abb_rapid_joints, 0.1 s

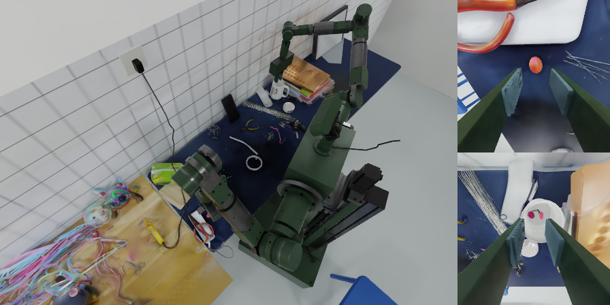R joints 48 32 -55 -93 113 78 37, 385 -576 151, 1 0 -100, -27 -96 0, 27. L joints -57 90 76 -138 -144 13 -112, 318 303 45, -1 0 -100, 91 -42 -1, 38. Camera 51 574 1162, 27 -45 -85, -86 -51 0
T_ROB_R: MoveAbsJ [48.4,32.0,-54.6,-93.0,112.7,78.5,36.8], vmax, fine, tool0;
T_ROB_R: g_MoveTo 27.0;
T_ROB_L: MoveAbsJ [-57.3,89.9,76.1,-138.1,-144.1,13.2,-111.9], vmax, fine, tool0;
T_ROB_L: g_MoveTo 37.8;

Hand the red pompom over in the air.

T_ROB_R: g_MoveTo 27.9;
T_ROB_L: MoveAbsJ [-56.9,90.4,76.4,-138.2,-144.2,12.2,-112.0], vmax, fine, tool0;
T_ROB_L: g_MoveTo 38.0;
